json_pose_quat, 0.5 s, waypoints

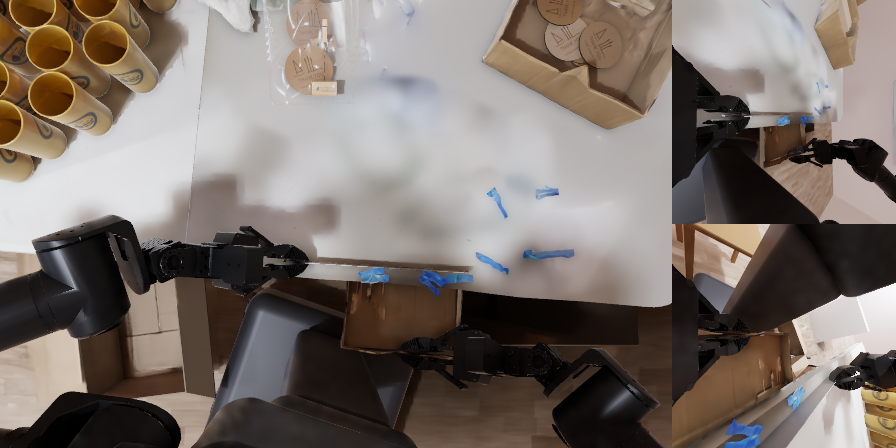R 132 -95 -35, -33 73 -60, 94 22 -25, 3. L 224 139 28, 21 -73 -65, -96 -27 -1, 3. Camera 265 124 851, 5 -3 -100, 33 -94 4
{"right": {"position": [0.132, -0.095, -0.035], "rotation": [0.407, -0.600, -0.665, -0.180], "gripper": 0.003}, "left": {"position": [0.224, 0.139, 0.028], "rotation": [0.250, 0.722, -0.551, 0.335], "gripper": 0.003}}

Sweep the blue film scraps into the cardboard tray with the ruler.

{"right": {"gripper": 0.000}, "left": {"position": [0.229, 0.142, 0.029], "rotation": [0.237, 0.717, -0.561, 0.340], "gripper": 0.000}}
